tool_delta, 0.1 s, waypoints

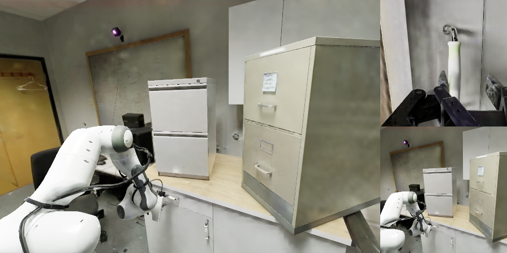R -195 728 977, 53 38 76, -22 92 -31, 54. Camera 639, -1 24 97, 100 5 0

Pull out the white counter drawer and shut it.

R507488464502501499512
